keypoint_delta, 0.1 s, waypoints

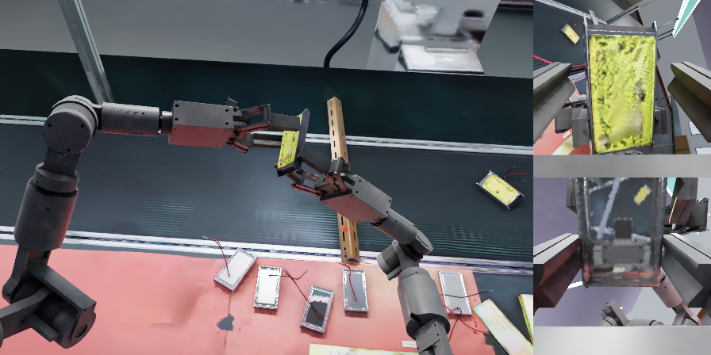R 53 546 500, -80 -59 12, -51 77 38, 58. L 48 526 541, 96 25 16, 29 -88 -38, 72. Camera 998, 1 77 64, 100 -2 0

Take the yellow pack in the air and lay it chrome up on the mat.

R500499500493511506507492495 L498499498502500498498506503
